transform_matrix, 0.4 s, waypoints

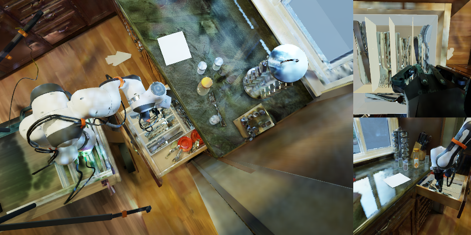R 424 23 -105, -25 -4 -97, -17 98 1, 20. Camera 498 -214 1247, 4 10 -99, 93 -37 0
matrix: -0.953 -0.175 -0.246 0.424 -0.171 0.985 -0.038 0.023 0.249 0.005 -0.968 -0.105; gripper: 0.020

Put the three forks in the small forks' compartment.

matrix: -0.834 -0.508 -0.214 0.468 -0.493 0.861 -0.123 -0.008 0.246 0.003 -0.969 0.030
